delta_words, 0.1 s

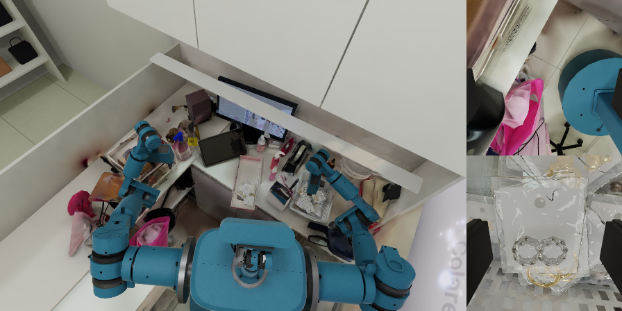R 432 1216 571, 8 99 -6, -30 -3 -95, 59. L -309 1057 607, 3 100 3, 99 -3 -11, 72. Camera 1288, 2 85 53, 100 -2 0

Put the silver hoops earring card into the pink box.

R away 2 cw 1 close 2 L right 0
